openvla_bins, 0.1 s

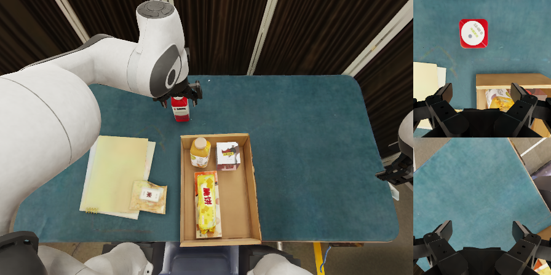R 459 62 567, 0 36 93, -59 75 -29, 85. L -86 -107 713, 3 40 91, 100 -5 0, 85. Camera 870, 1 -36 -93

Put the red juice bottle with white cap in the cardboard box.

128 128 128 128 128 128 255 126 121 131 130 128 128 254
